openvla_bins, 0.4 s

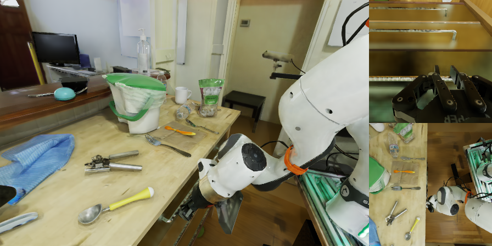R -3 297 606, -47 65 60, -50 36 -79, 29. Camera 410, 5 -89 -45

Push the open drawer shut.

128 128 128 128 128 128 81
